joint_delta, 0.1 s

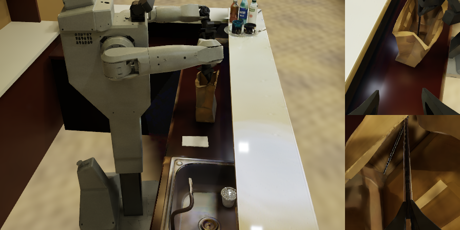R joints -93 6 111 82 -21 -54 57, 489 263 426, 20 -4 -98, 84 52 15, 5. L joints 20 78 -19 -81 34 0 88, 524 522 547, 9 -70 -71, -99 -12 0, 50. Torso joints -199. Base. Head -6 57. Camera 147 -1655 1495, 5 82 -56, 100 -6 0

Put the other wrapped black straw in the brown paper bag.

R514500499494510500499495 L500500500500500500500499 B500500500
